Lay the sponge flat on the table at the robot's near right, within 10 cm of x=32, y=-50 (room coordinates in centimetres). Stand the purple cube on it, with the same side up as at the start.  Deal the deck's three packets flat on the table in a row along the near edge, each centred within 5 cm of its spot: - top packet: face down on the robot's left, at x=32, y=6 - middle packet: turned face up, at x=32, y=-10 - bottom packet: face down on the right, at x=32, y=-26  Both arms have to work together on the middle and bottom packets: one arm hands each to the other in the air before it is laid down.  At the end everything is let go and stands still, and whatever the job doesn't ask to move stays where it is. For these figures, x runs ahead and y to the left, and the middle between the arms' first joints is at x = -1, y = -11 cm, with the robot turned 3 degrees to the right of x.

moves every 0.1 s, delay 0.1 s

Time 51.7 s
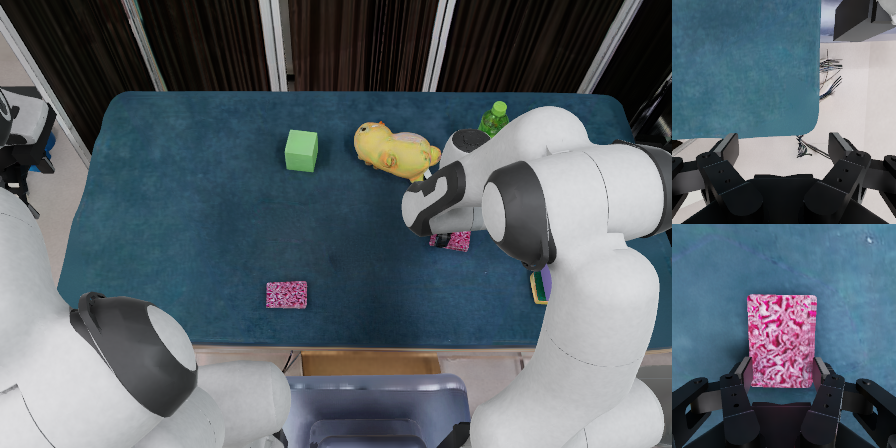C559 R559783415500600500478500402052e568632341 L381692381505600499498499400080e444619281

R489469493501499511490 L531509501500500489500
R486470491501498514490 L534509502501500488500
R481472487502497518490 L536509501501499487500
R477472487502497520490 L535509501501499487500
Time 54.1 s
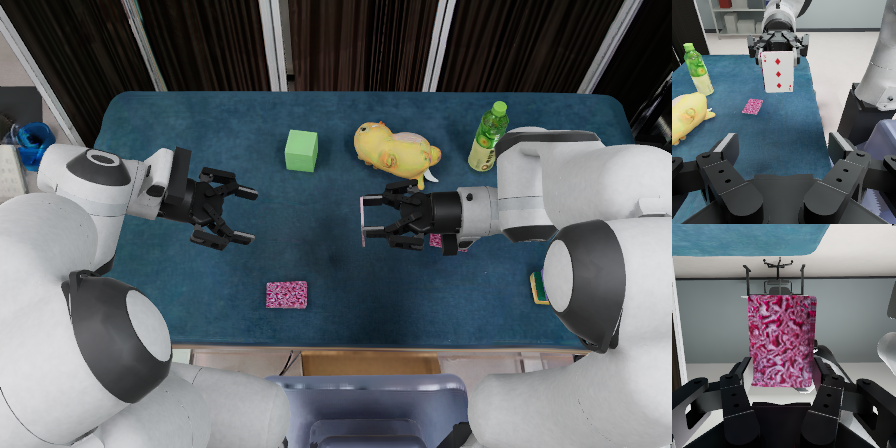C559 R510715386400505499501498400052e576618312 L466714384590543500500499400080e437618289

R497496500501500503490 L533509503501500488500
R499498500 L533510503500500488500
L534509503500499487500
R500498501 L534509504500499487500
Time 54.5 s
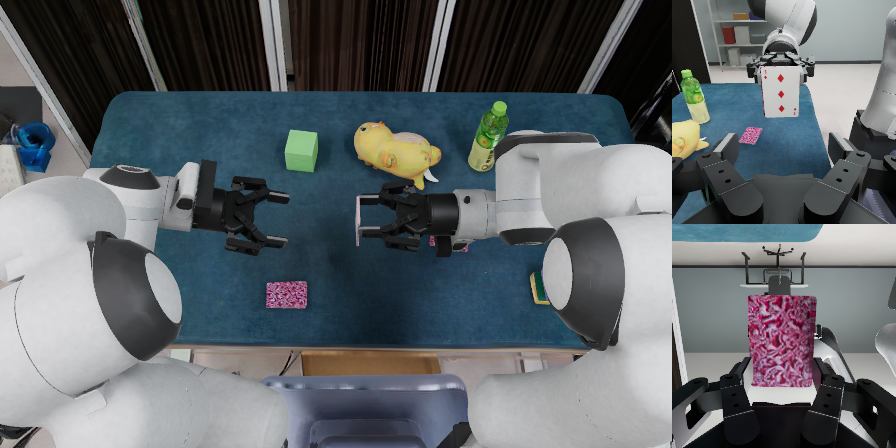C559 R508714385400501499501499400052e576619313 L480718384596527500500499400080e438617299

R500498501 L531510504501499488500
R500498501 L526507503501499490500
L520506503500499492500
L510503502500499496500
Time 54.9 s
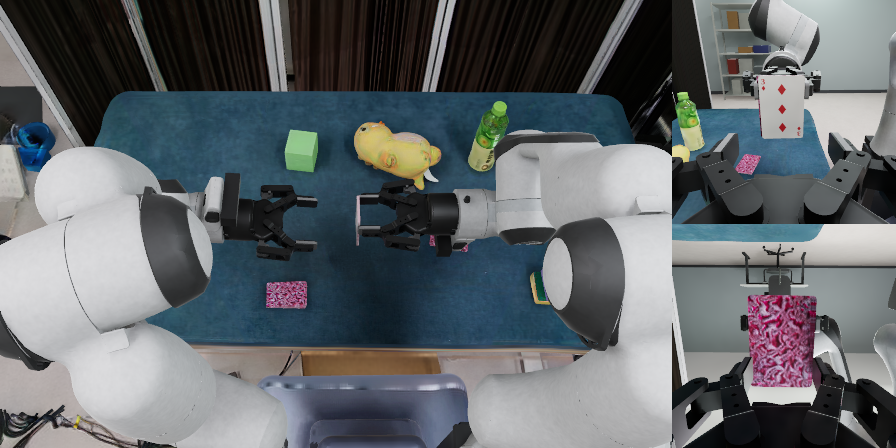C559 R508714386400500499501499400052e576618313 L492721385599511501501499400080e443618312

L509502502501500497500
L509502502501500496500
L512503502500500496500
L510505502500499497500
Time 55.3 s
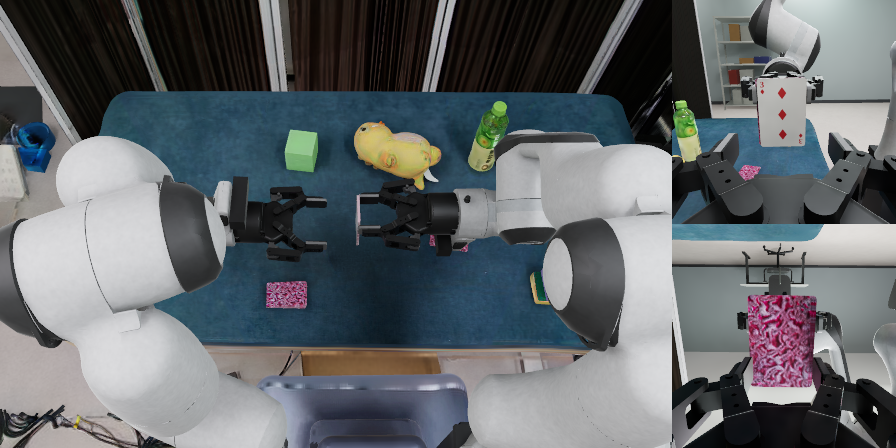C559 R508714386400500499501500400052e576618313 L496722385600506501501500400080e445619317

L508501502500499497500
L505501501
L506503501500500498500
L507502502501500498500
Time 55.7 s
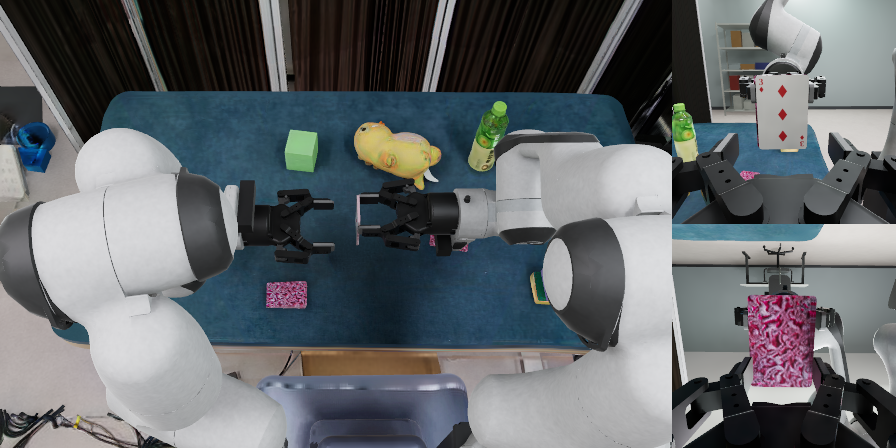C559 R508713386400500499501500400052e576618313 L499723385600502501501499400080e447619322

L506502502501500497500
L503502502
L501501502
hold
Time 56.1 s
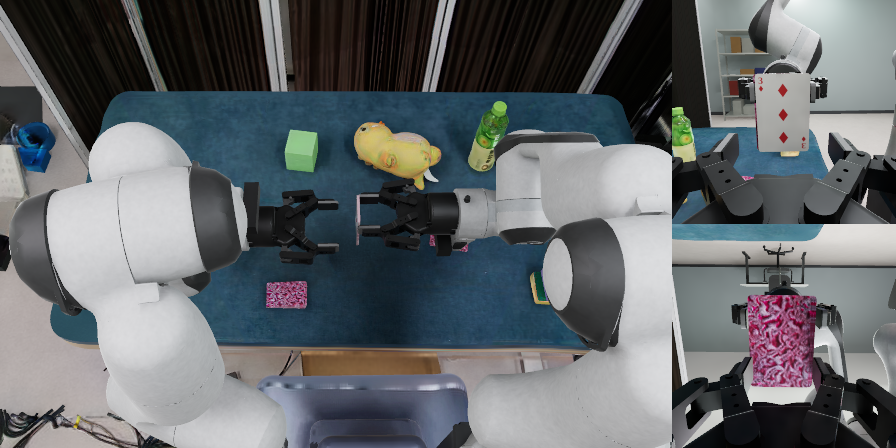C559 R508713386400500499501500400052e576618313 L501723385600499501501500400080e449620325

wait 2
L507501501
L513501500
L512502500
L509501500
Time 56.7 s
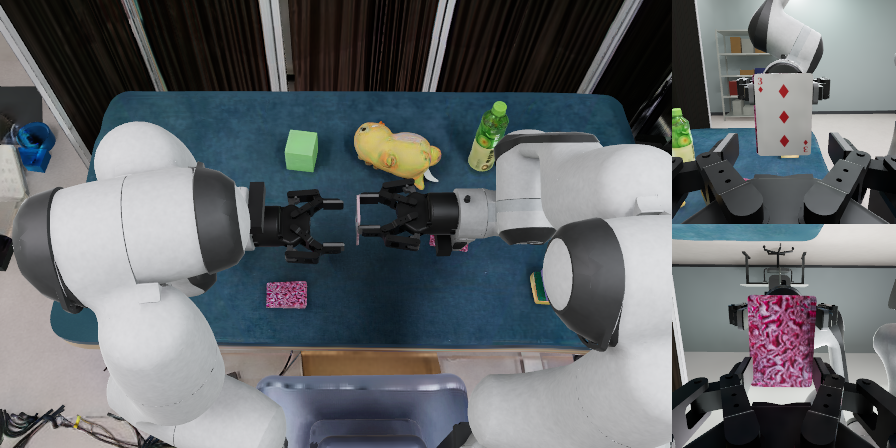C559 R508713386400500499501500400052e576618313 L504724385600499501501500400080e450620325

L506500501
L509500500
L509500500
L507500500
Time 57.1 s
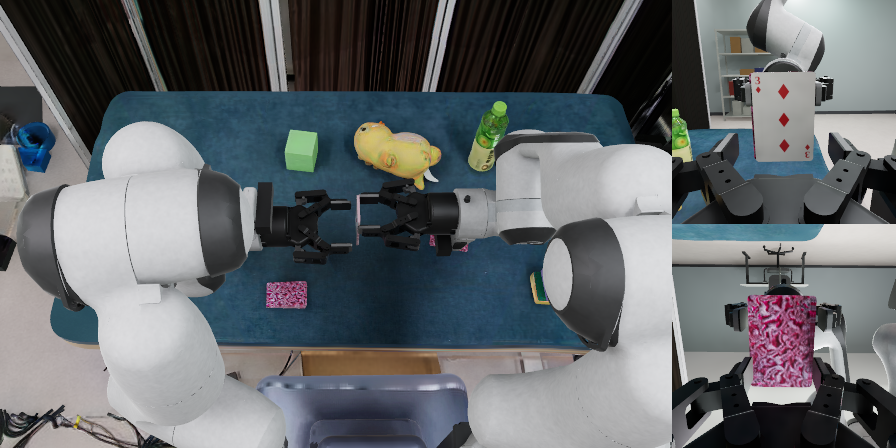C559 R508713386400500499501500400052e576618313 L508724385600499501501500400080e451620325

L507500500
L505500501
L503500501
hold
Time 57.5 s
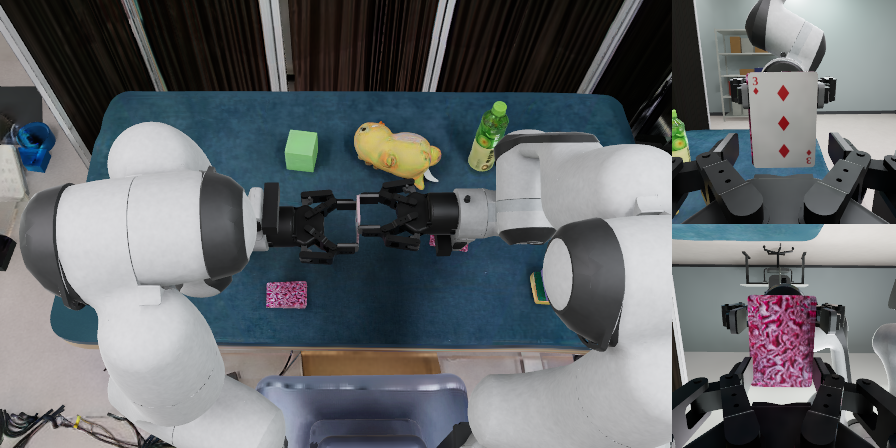C559 R508713386400500499501500400052e576618313 L510724385600499501501500400080e451620324

L500499500500500500460
L500499500500500500460
L500499500500500500464
L500500500499500501474
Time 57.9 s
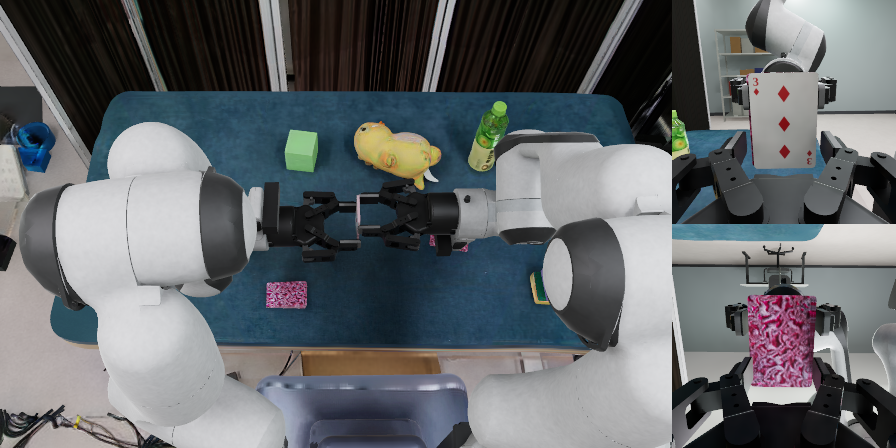C559 R508713386400500499501500400052e576618313 L510724385600499501501500400061e451620324

L500500500499500501483
L500500500500500500487
L500500500500500500487
L500500500500500500487
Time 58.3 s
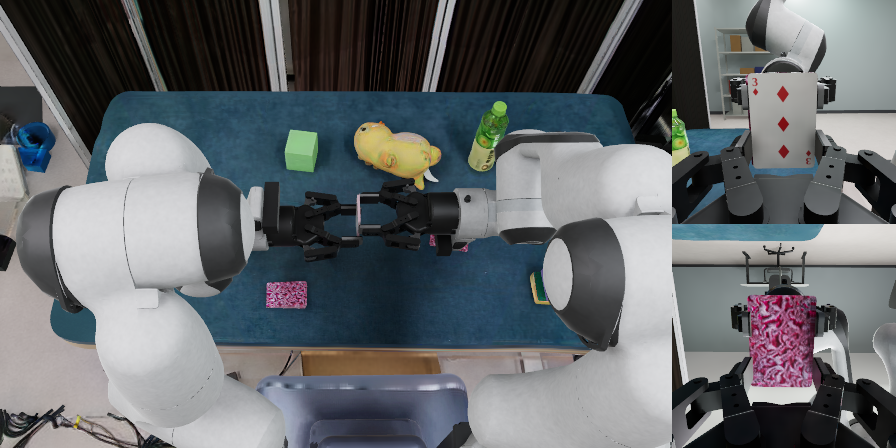C559 R508713386400500500500499400052e576618313 L510724385600500501501500400053e451620324

hold
R500501500500499500526
R500501500500499500526
R500501500500500500524
R501500501500501500515
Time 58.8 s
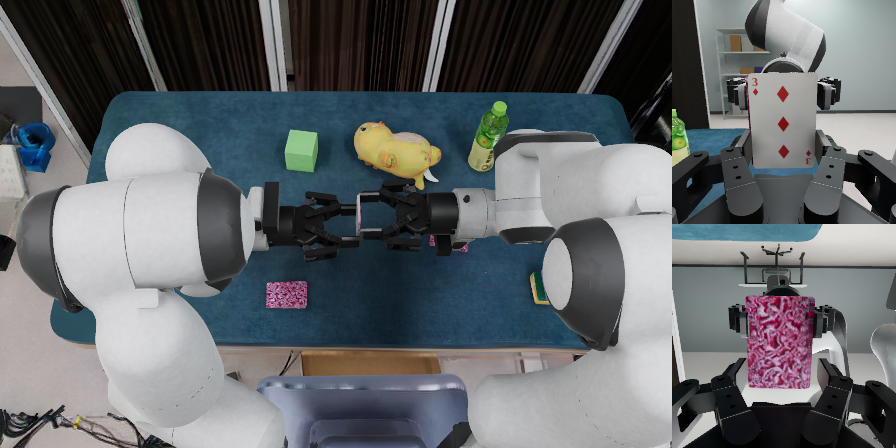C559 R508714385400500499501500400067e576619313 L510724385600500501501500400053e451620324

R505500501500500500507
R509500501
R517502502499500499500 L500503500500500502490
R523504502499501498500 L500505500500500504490
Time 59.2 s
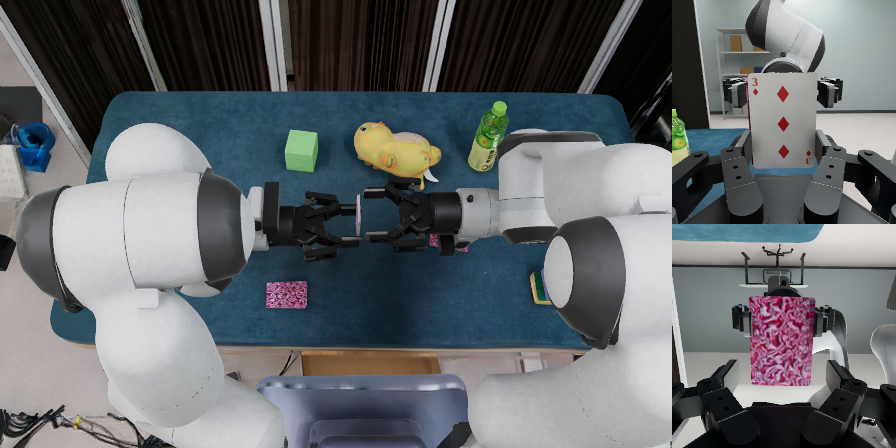C559 R511714386400501499501500400078e576619313 L510724385600500501501500400053e451620323

R526510504499501494492 L500511498500500510490
R527514506499501491492 L500514496500500514490
R524520510499501487495 L500518495500500518490
R521523511498502485500 L500520494499500519490
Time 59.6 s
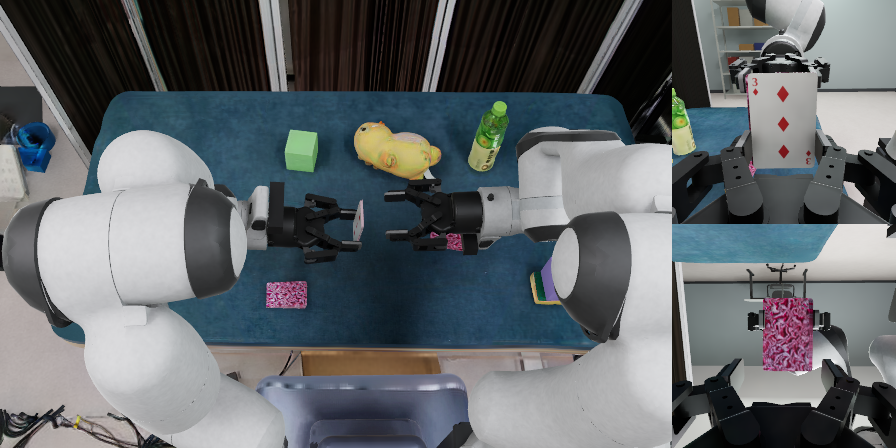C559 R521719388401511501499499400070e578618313 L509729385599516502502500400053e449619318

R520526511498502484500 L500523495499500520490
R520525511498502484500 L500522495500500520490
R521525511498502484500 L500522495500501520490
R521525512498502484500 L500521496499501520490
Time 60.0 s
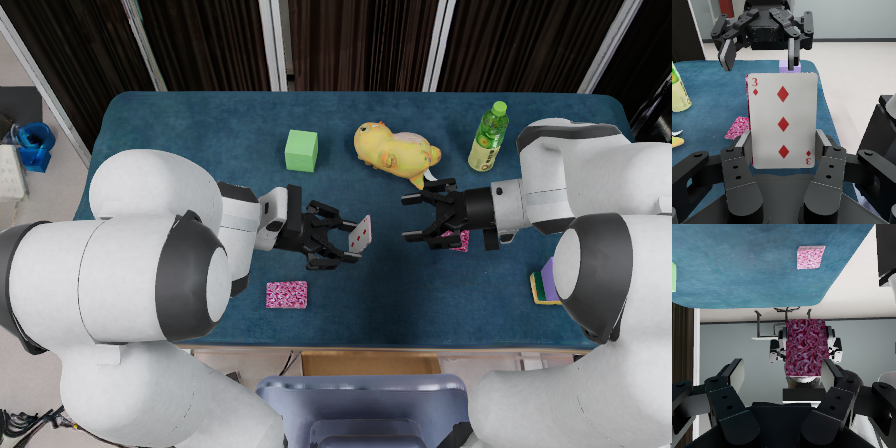C559 R530730393406533504495497400070e578618312 L509739384590543502502500400053e447617310

R520526511498502484500 L500521496499500519490
R520526512498502484500 L499522496500500520490
R520526512498502484500 L499522494500500520490
R520526512498502485500 L499521495499500520490
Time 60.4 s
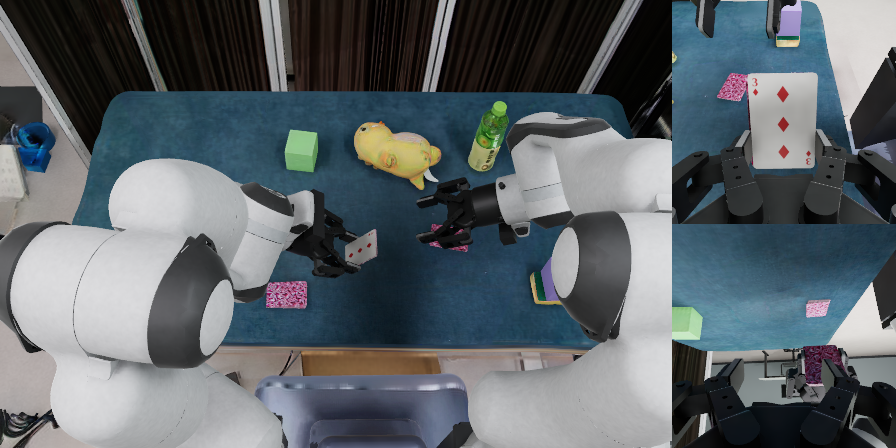C559 R539740397416554506491496400070e578619314 L508749382574567501502500400053e449617307

R520526512498502484500 L499521496499500520490
R521527512498502484500 L499523497500500520490
R521526513499502484500 L499523497500500520490
R521526512498503485500 L499523497499500520490
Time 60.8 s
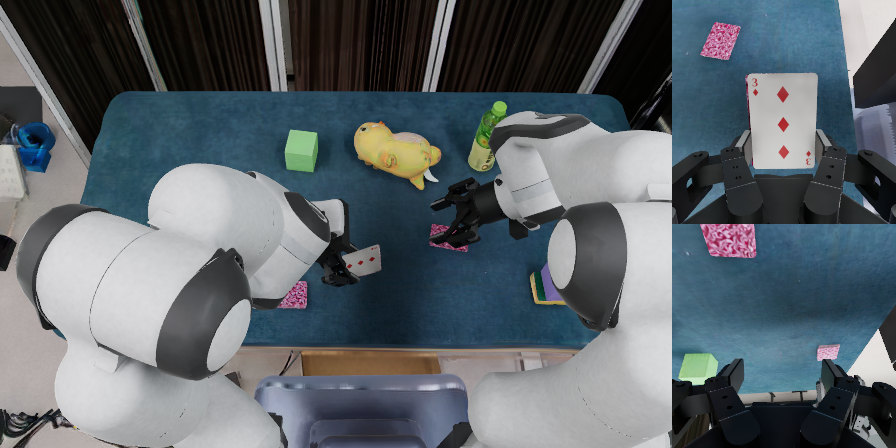C559 R548751402431572507487497401070e578620318 L508758380553585501502500400053e454617309

R521526512498503484500 L498522498499500521490
R520526512498502484500 L499522499500500521490
R520525513498502484500 L498522498500500521490
R521526512498502484500 L498522497500500520490
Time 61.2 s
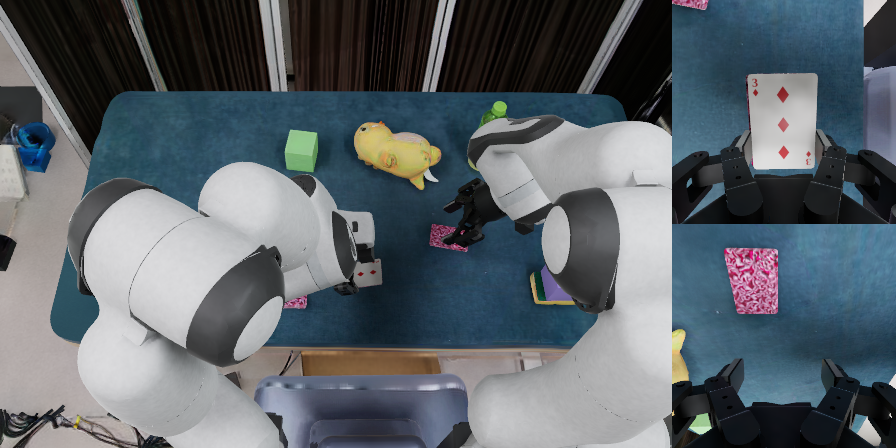C559 R557762407449586507483498402070e578622323 L507767379526597500502499400053e462618314

R513515508499502490500 L497512499500500512490
R510513506499502492500 L498512501500500509490
R512513506499501492500 L498514501500500508490
R515518508499501490500 L499518499500500509490
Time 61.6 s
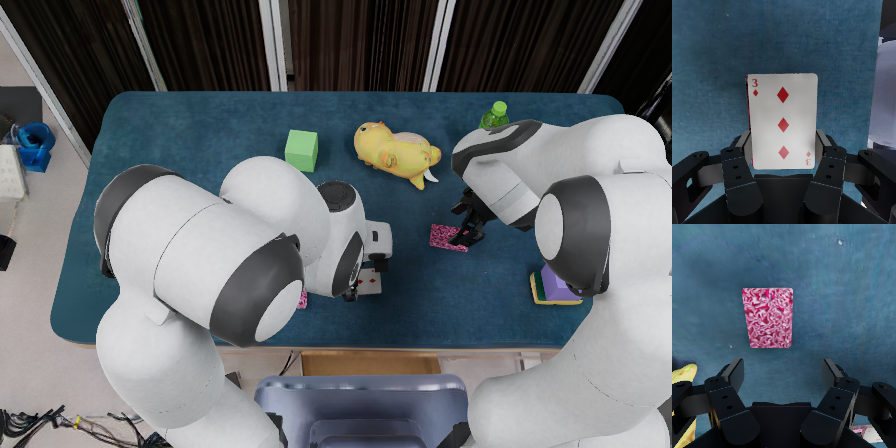C559 R563768410463592507480499402070e578624329 L506773378509600499503499400053e466620319

R506511505499501495500 L501510501500500504490
R504506504500501496500 L499507501500500502490
R505506502500501497500 L499508501
R506509502499501496500 L500511500500501502490
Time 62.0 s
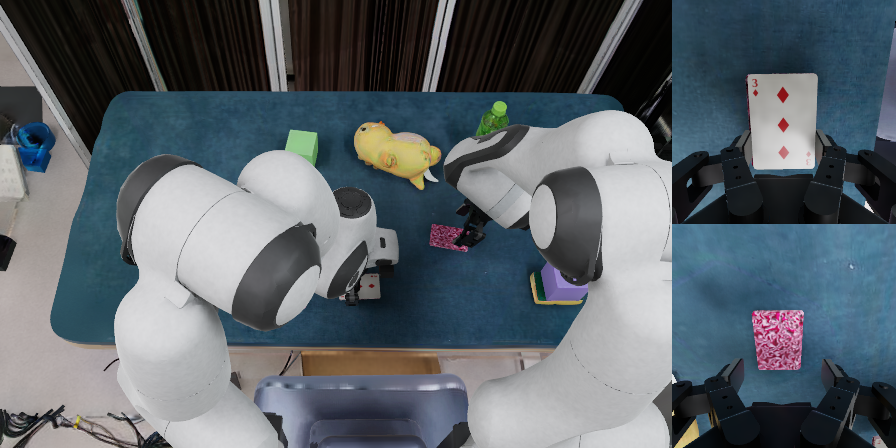C559 R566773412470595506479500402070e578626333 L506778378502600499503499400053e470622324

R504509502499501497500 L501510501
R503506504500500497500 L500507501
R502503502 L500504501
R502505501 L500505500
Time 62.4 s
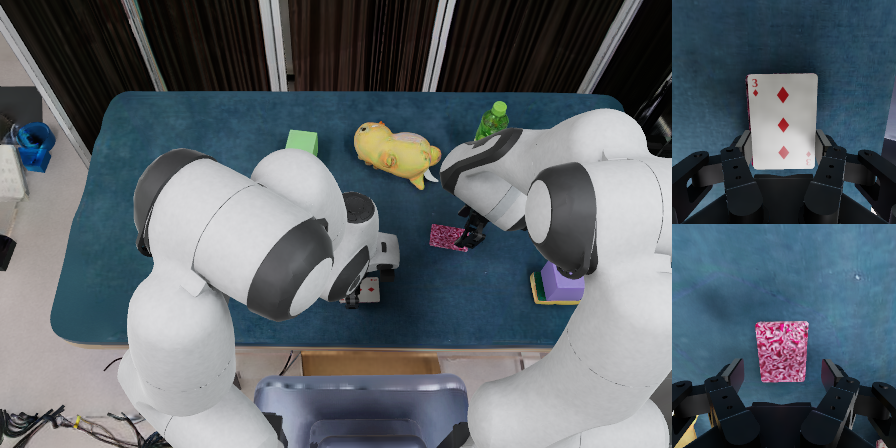C559 R568776413474596506479500402070e577628335 L506781378501600499502499400053e473624327

R502505501 L501506501
R502505502500501499500 L501507501
R501503501 L500504501
hold
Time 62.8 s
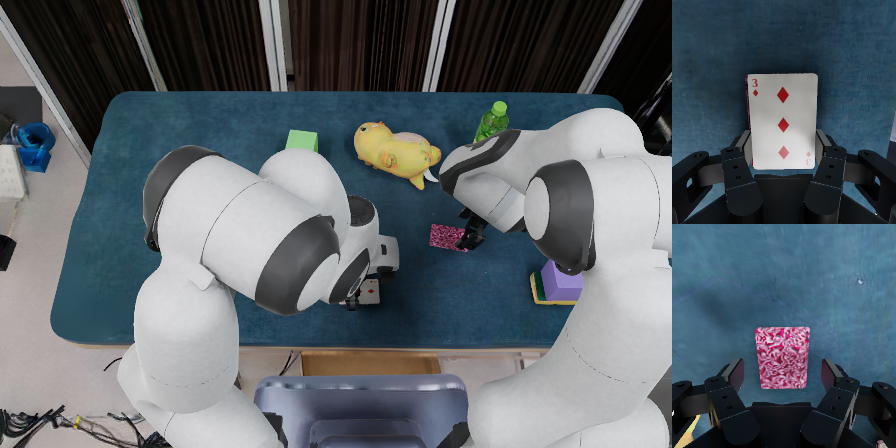C559 R568777413475597506478500402070e577628337 L506783378501600499502499400053e474625329

hold
hold
hold
hold
hold
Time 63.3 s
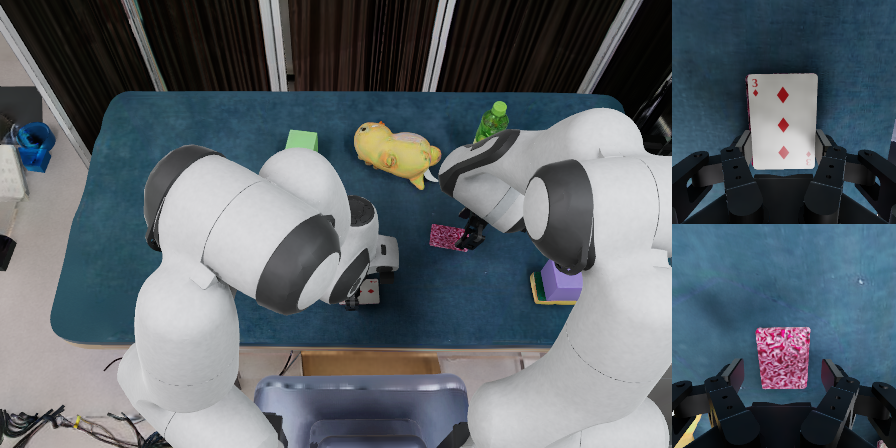C559 R568777413475597506478500402070e577628337 L506783378501600499502499400053e474625329

L500502500
L500504500
L500506500
L500507500
L501507501
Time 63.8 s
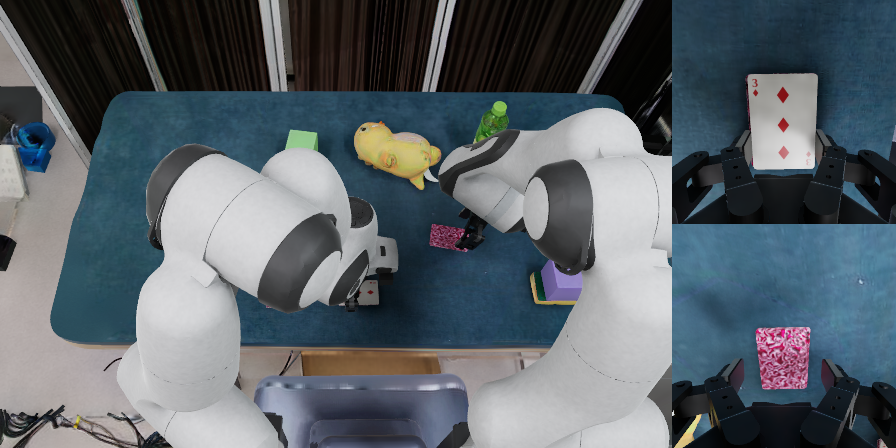C559 R568777413475597506478500402070e577628337 L505785378501600499502499400053e475626330

L501506501
L500500500
hold
L500499500
hold
R499503500500499500500 L500499500500500500518
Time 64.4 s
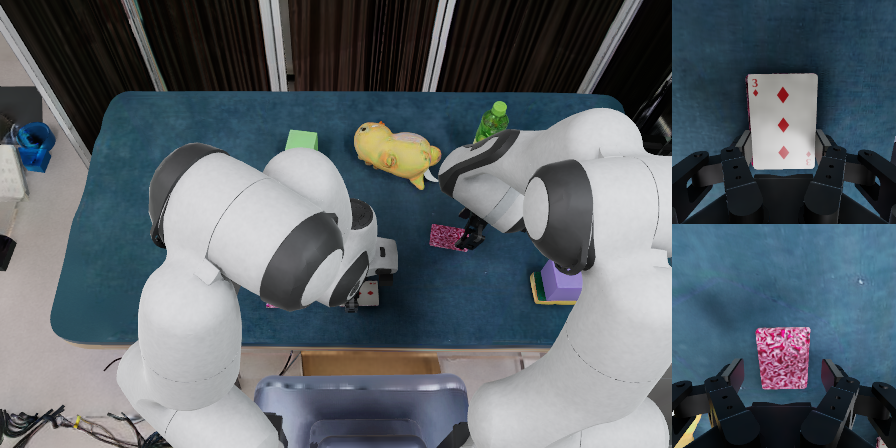C559 R568777413475597506478500402070e577629337 L506785378501600499502499400053e475626330

R499507500500498500500 L500500499500500500518
R499510501 L500500499500500500518
R499510502 L500500500500500500509
R499509501 L500496500
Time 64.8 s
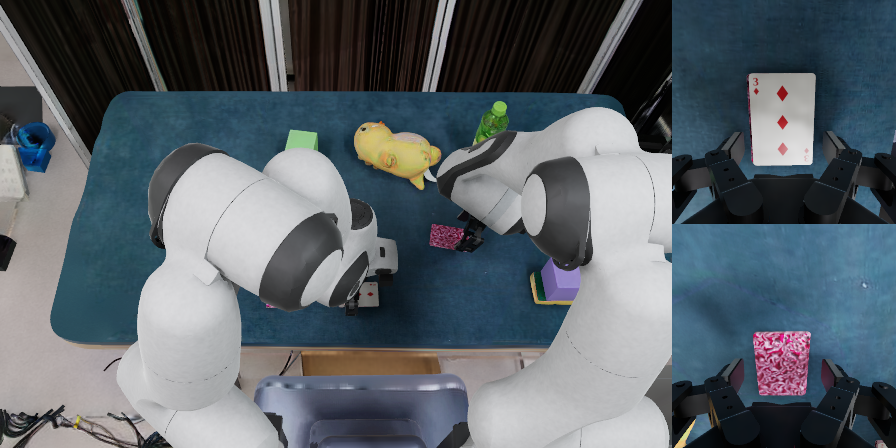C559 R568780413475597505480500402070e577630339 L505785377501600499502499400071e475626330

R499509501 L500492500
R500509501 L499481500
R500508502 L499475500
R500505501500499500500 L499481499
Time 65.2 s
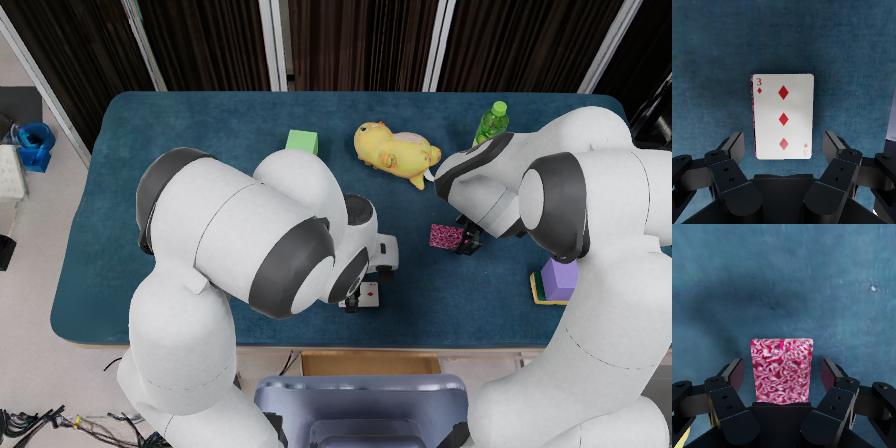C559 R568784413475597505480500402070e578632342 L506780378502600499502499400071e472624326

R499502501 L499486499
L499490499
L500486500
L499487499
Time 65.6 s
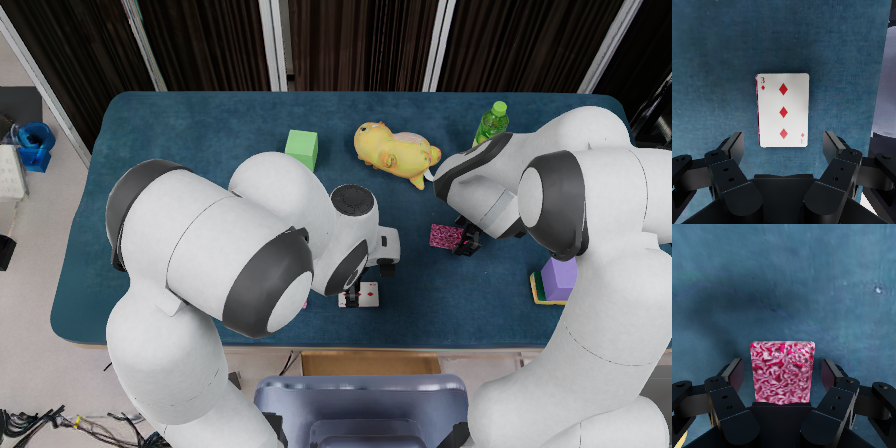C559 R568785413476597505480500402070e578633343 L506774378502600499502499400071e467621321

L499492499
L499495500
L500494500
L499493500
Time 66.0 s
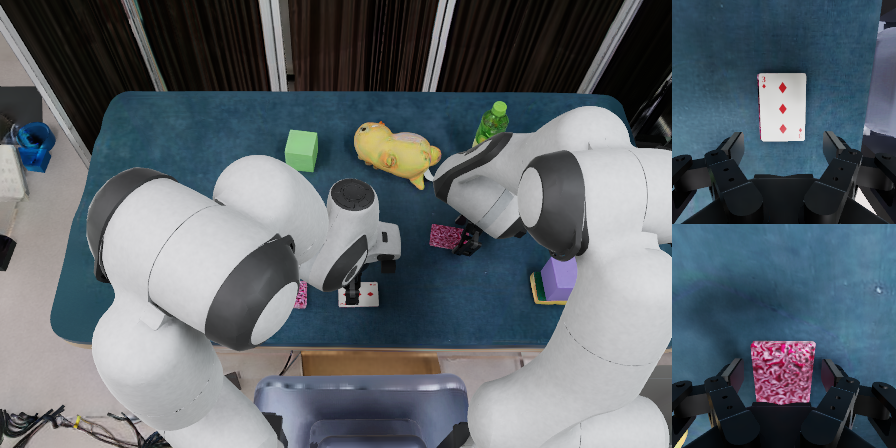C559 R568785413476597505480500402070e578633343 L506770378502600499502499400071e464619317

L499492500
L499494500
L499497500
hold
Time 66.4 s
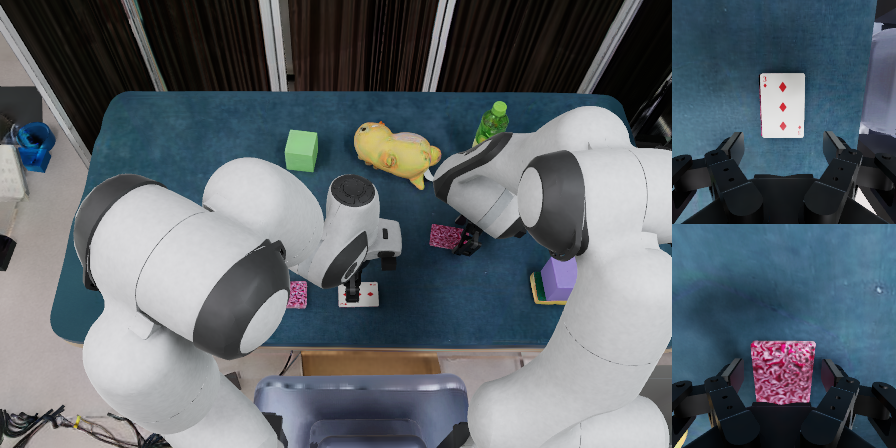C559 R568785413476597505480500402070e578633343 L506767378502600499502499400071e462619315

hold
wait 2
R500499500
hold
hold
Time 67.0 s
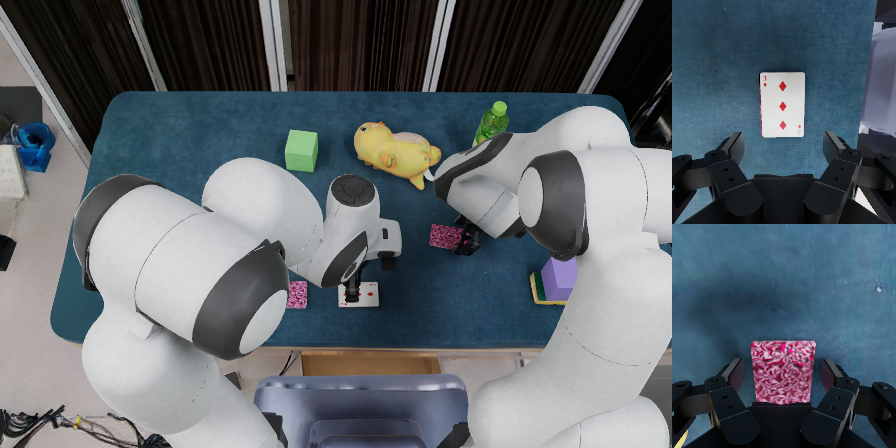C559 R568785413475597505480500402070e578633343 L505767377501600499502499400071e462619315

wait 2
R500499500500500500470
R500499500500500500470
R500500499500500500474
R501500499500500500483
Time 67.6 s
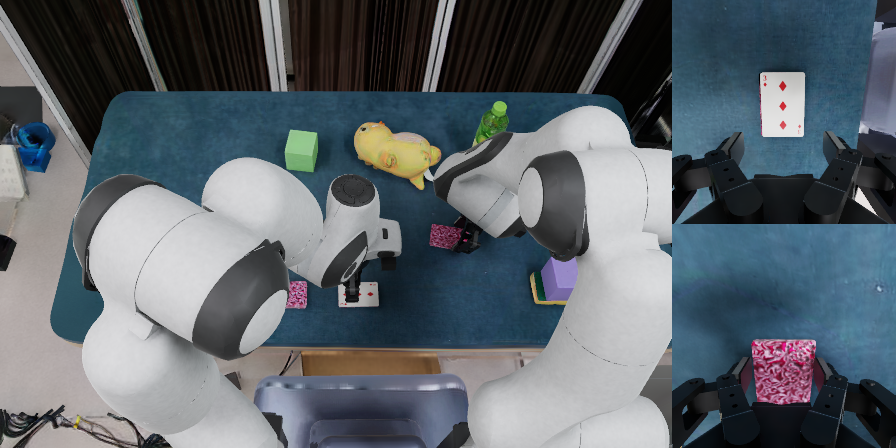C559 R568785413475597505480500402054e578633343 L505767378501600499502499400071e462619315

R500501500500500500488
R500501500500500500488
R500501500500500500488
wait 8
R500496500
R500492500
R495480496500499501490 L503496501500500499509
R490471491500498503490 L506492503500500498509
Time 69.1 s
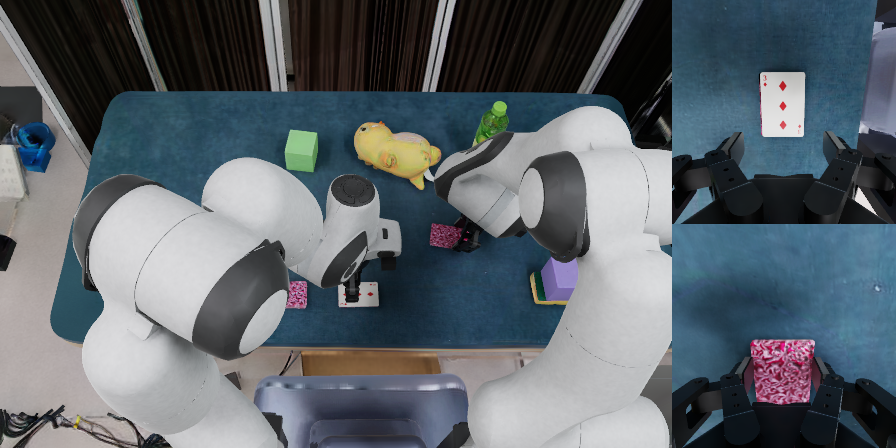C559 R568783413475597505481500402052e578631341 L505767378501600499502499400072e462618315

R479465482501497505490 L514482506500500494506
R472466476501497507490 L520476508500500492500
R466467471501495509490 L527467510500500489500
R465467470501494510490 L529463511499501489500
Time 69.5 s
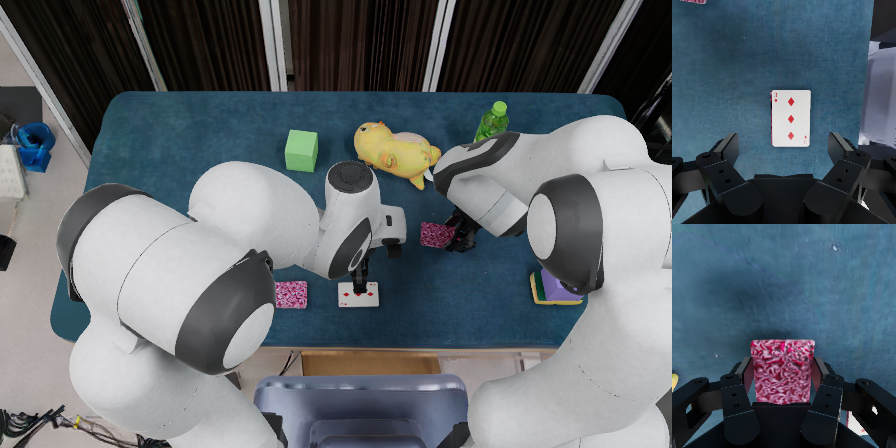C559 R559771405467594504485500401052e576624329 L511759381510600501503500400080e459617311

R469473474501495509490 L526468510499501490500
R474479477501496508490 L519476507499500492500
R481486484501497506490 L513487505500500494500
R482487486501497506490 L509491502500500496500
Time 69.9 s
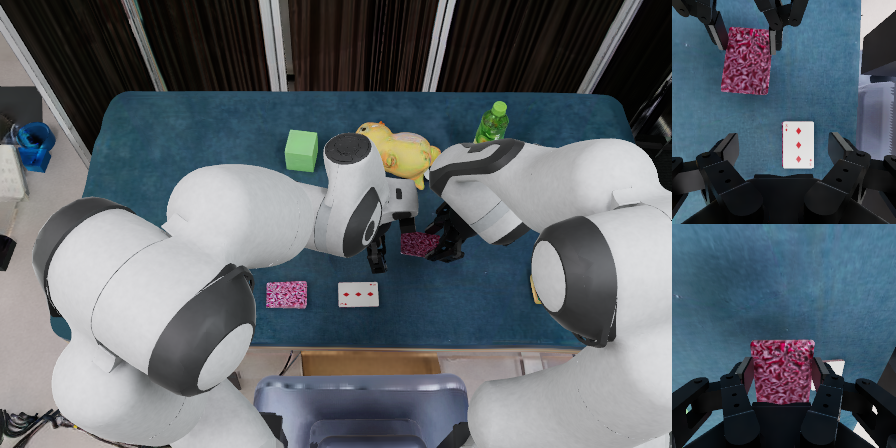C559 R546761395456590503493499400052e573619315 L521747385522598500502500400080e455617307

R483489487500497506490 L506493502
R483489486500497506490 L506494501500500498500
R491492492501498504490 L505496501
R493493493501498503490 L502500499
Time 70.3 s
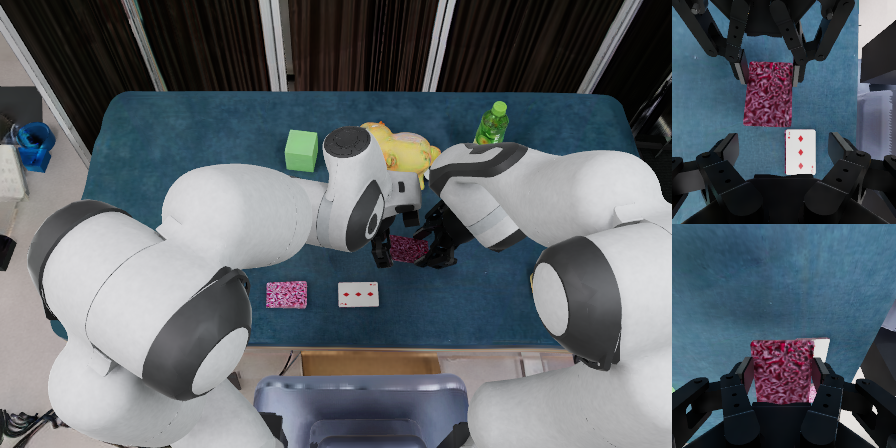C559 R540758390449586501497499400052e572618310 L523744386525597501502500400080e454617306

R492494494500498503490
R491494493500498503490
R493494495
R494495494501499502490
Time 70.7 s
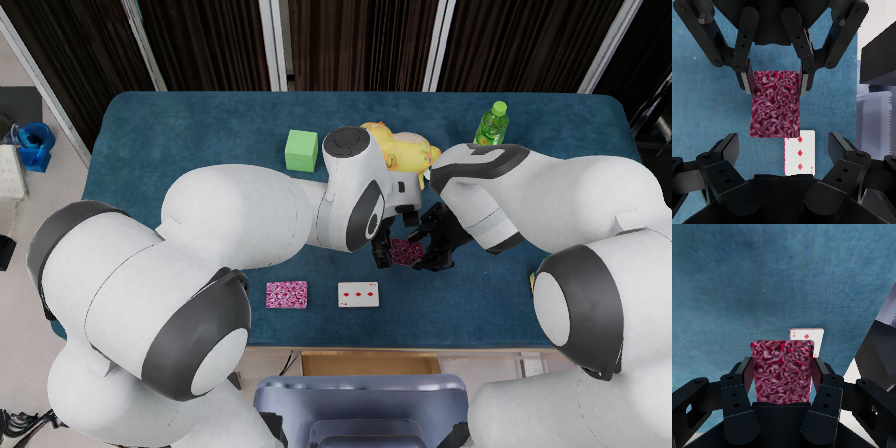C559 R537756388446584500499500400052e572618308 L523744386525597500502500400080e454617306

R494495496
R494496496500499502490
R494495496500499502490
R496495497
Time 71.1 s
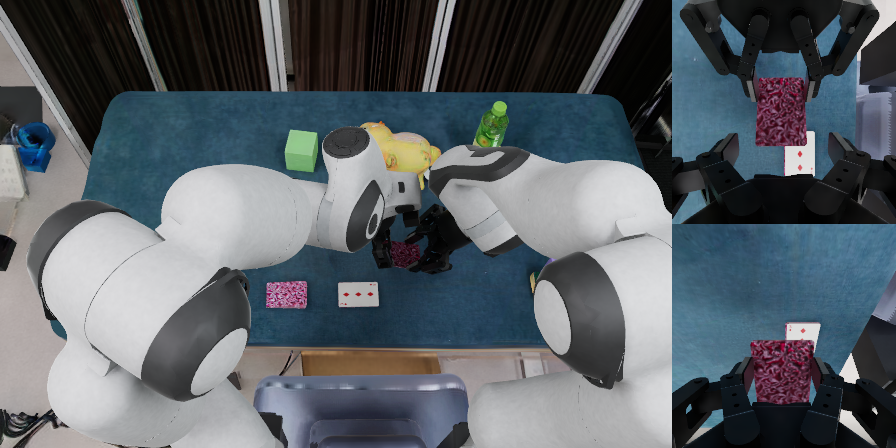C559 R535755387444583500501500400052e571617307 L523744386526597500502500400080e454617306

R498496498
R499498498
R499498499
R499498500
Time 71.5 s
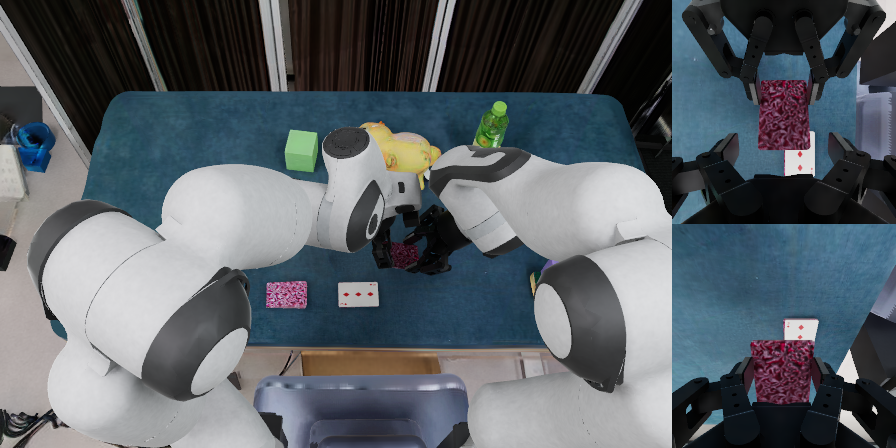C559 R535755386443582500501500400052e571617306 L523744386526597500502500400080e454617306

R499498500
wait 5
L503505500
L505510500
L505510500
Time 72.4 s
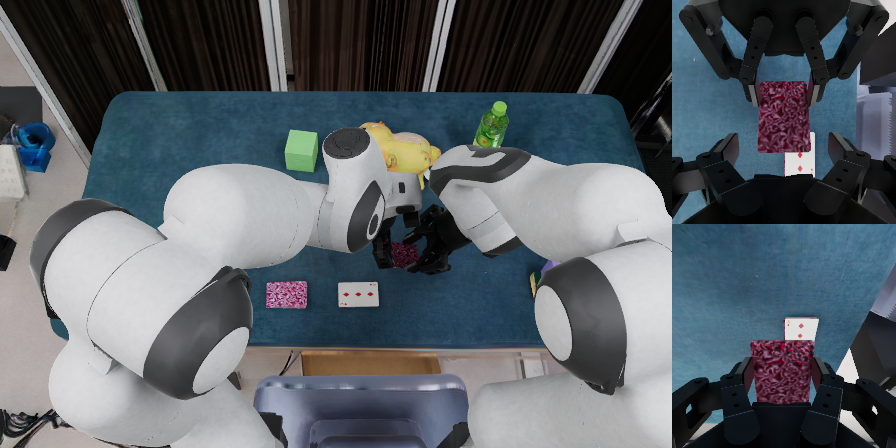C559 R535754386443582500501500400052e571617305 L524745386526597500502500400080e455617307

L503508500
L502505500500501499500
L502507500
L502508500
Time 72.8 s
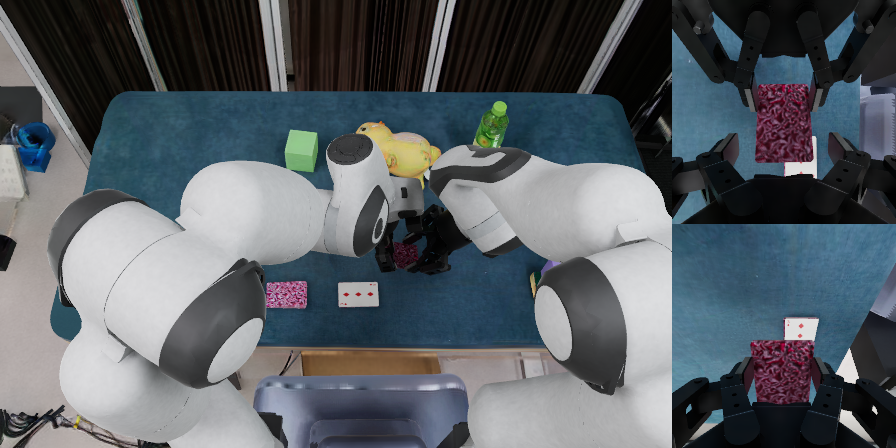C559 R535754386443582500501500400052e571617305 L525749386526597500502500400080e458617309

L502507500
L503506500
L502504500
L501502500
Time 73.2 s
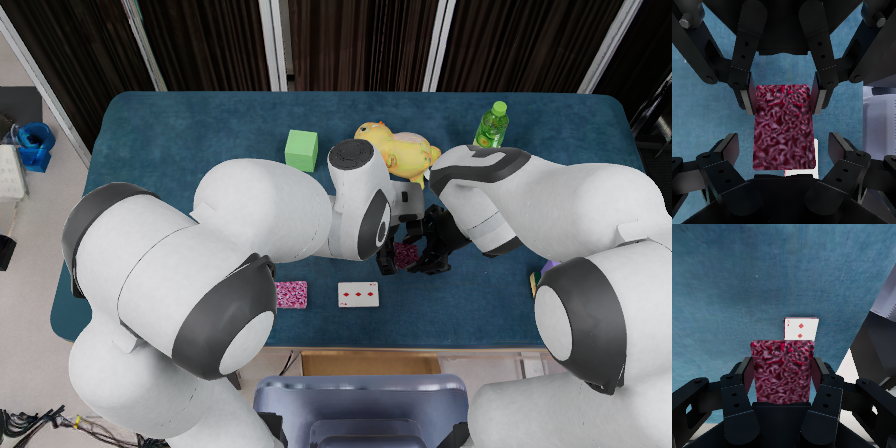C559 R535754386443582500501500400052e571617305 L526752386526596500502500400080e460618311

L500500500
L500499500500500500460
L500499500500500500460
L500500500500500500464
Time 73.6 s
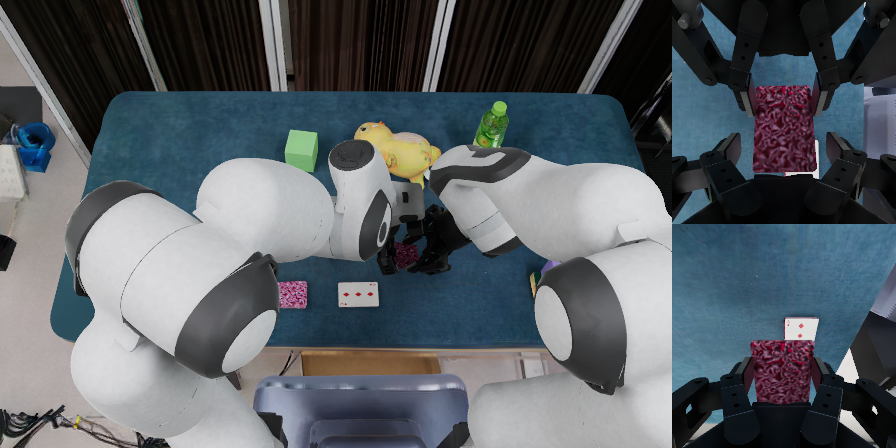C559 R535754386443582500501500400052e571617305 L526752386526596500502500400071e460618312

L500500499500500500474
L500500499500500500483
L499500500500500500488
L499500500500500500488
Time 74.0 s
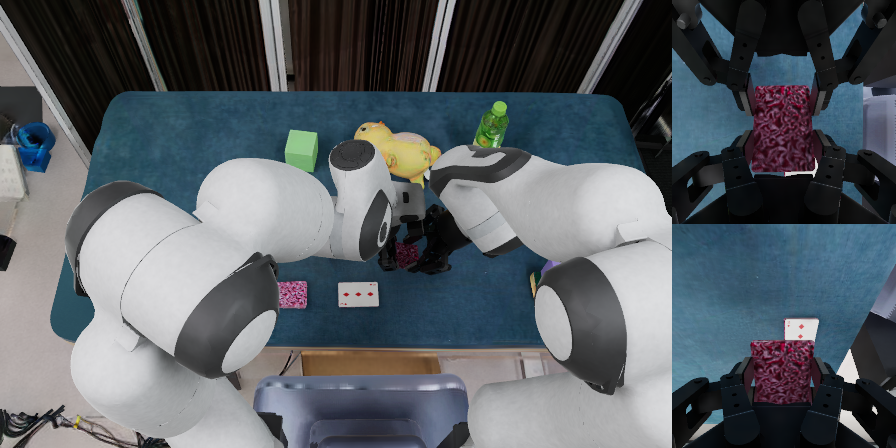C559 R535754386443582500501500400052e571617305 L526752386526596500501500400052e460618312

L500500500500500500488
R500500500500500501526
R500500500500500501526
R500500500500500500525
R501500502500500499516
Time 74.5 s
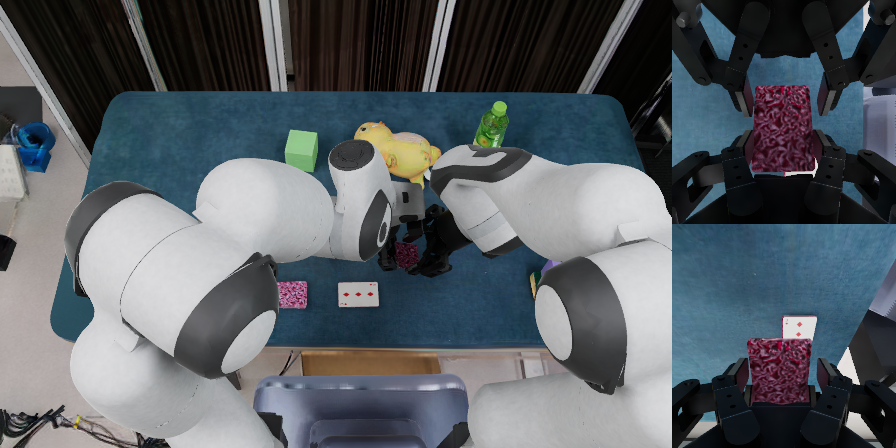C559 R534754386442582499501500400066e571617305 L526752386526596500502500400052e460618312

R503497501500500500508
R505494500
R513486500500500499500 L502502499
R518480499 L505505499500500498490
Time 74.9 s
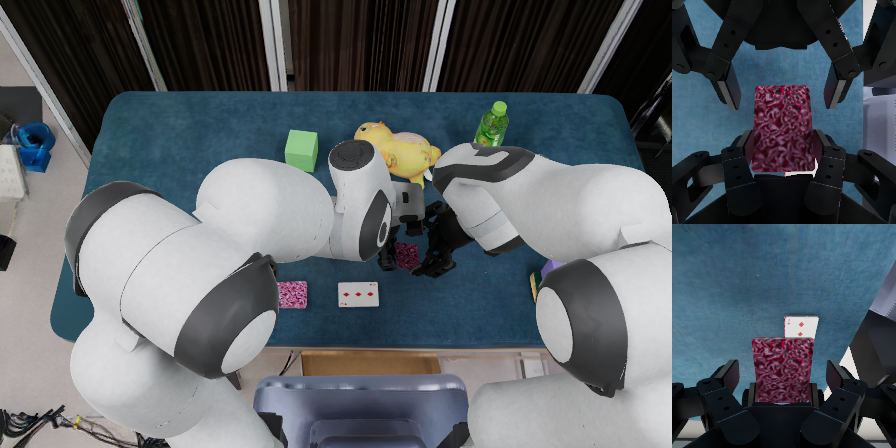C559 R536752386443582500501500400078e572617303 L526752386526596500501500400052e461618312

R524476499500500496500 L509510498500500495490
R527476499500500494500 L512513497500500494490
R523481499500500494500 L511512496500500495490
R523481499499500494500 L513511497500499494490
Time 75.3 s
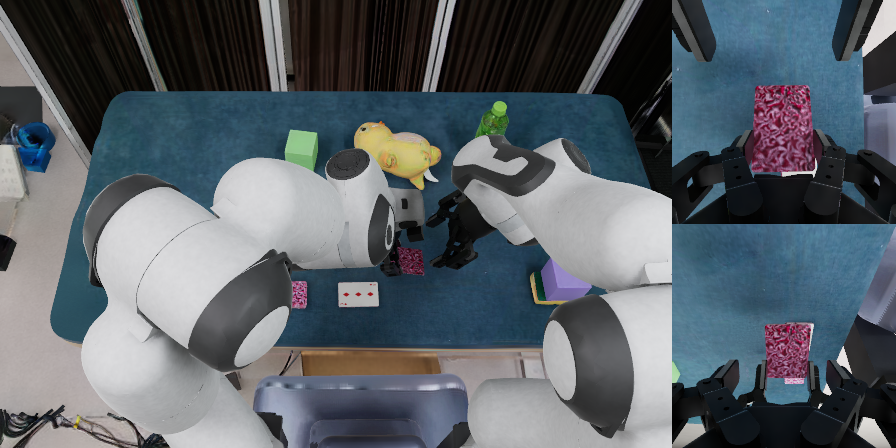C559 R545743386448585500501501400078e571616293 L529756384532595500501499400052e464619314

R527482499499500492500 L514513497500499493490
R531479500500500491500 L515517496501500493490
R530478500500500492500 L517517496501500493490
R531480499499500491500 L517515496501500492490
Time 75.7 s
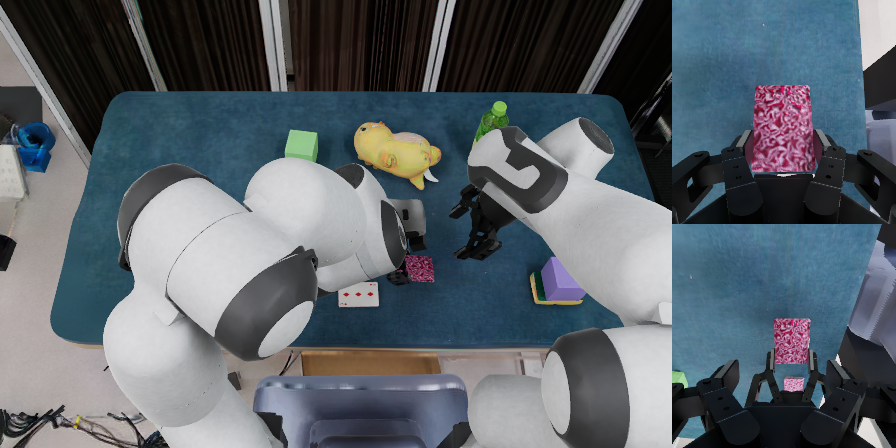C559 R556735387457590501501501400078e570617285 L535762382540592500502499400052e470621318

R529482500499500492500 L515514496500500492490
R529484500500500490500 L516518496500500492490
R532488500500500489500 L519520496501500491490
R524493500499500492500 L514515498501500493490
